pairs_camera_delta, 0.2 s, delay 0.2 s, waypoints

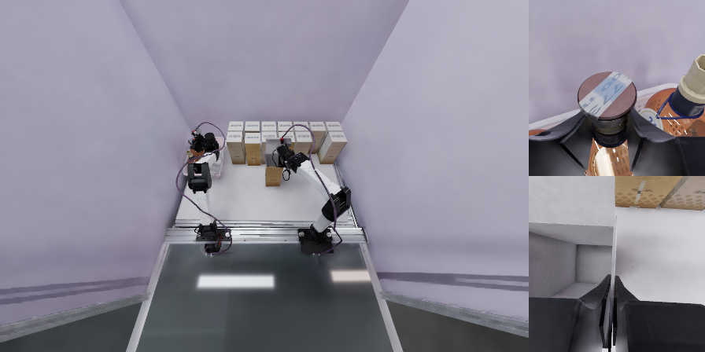R 111 -83 904, -3 -26 96, 100 -2 3, 3. L -490 -213 1009, -96 -25 15, 29 -81 51, 33. Camera 956, 1 -53 -85

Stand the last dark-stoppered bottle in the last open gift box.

R: position x=+4 y=-2 z=+6 rotation rx=+1.7 ry=+0.8 rz=+0.9 grip=-2 | L: position x=-1 y=+3 z=+5 rotation rx=-0.8 ry=+0.3 rz=+0.7 grip=-33
